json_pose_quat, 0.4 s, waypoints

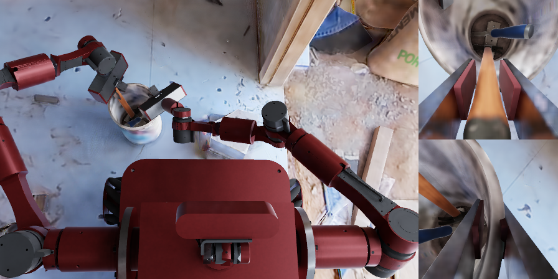R 541 196 196, 50 40 -76, 62 -78 -1, 10. L 524 308 258, -9 -13 -99, -91 41 3, 23. Camera 21 61 1479, 26 -6 -96, -1 -100 6
{"right": {"position": [0.541, 0.196, 0.196], "rotation": [0.116, -0.888, -0.307, -0.323], "gripper": 0.010}, "left": {"position": [0.524, 0.308, 0.258], "rotation": [0.074, 0.544, -0.835, 0.031], "gripper": 0.023}}

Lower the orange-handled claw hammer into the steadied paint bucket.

{"right": {"rotation": [0.116, -0.888, -0.306, -0.323], "gripper": 0.000}, "left": {"position": [0.530, 0.317, 0.256], "rotation": [0.093, 0.541, -0.835, 0.039], "gripper": 0.000}}
